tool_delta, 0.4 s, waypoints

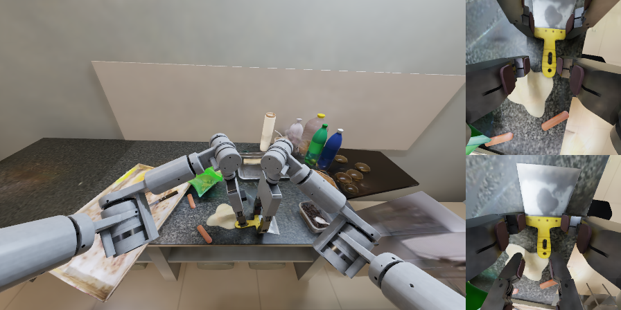R 158 743 440, -5 100 -3, 6 -2 -100, 78. L 72 711 445, 24 97 3, 11 0 -99, 71. Base. Camera 760, 2 60 80, 100 -4 0

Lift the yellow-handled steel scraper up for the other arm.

R500516501500500500499 L500500500500500500498 B500500500
